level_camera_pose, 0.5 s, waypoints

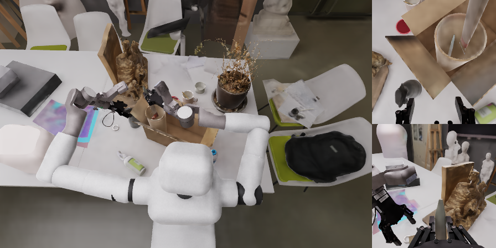R -185 763 610, -76 15 63, 63 -3 77, 18. L -312 899 594, 49 83 27, 48 1 -88, 70. Camera 1215, 1 87 49, 100 -1 0
R454691403424515563563497577018 L422725398549583527548501412070

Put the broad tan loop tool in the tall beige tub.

R455721399416514553553494585000 L422725398549583527548500412070
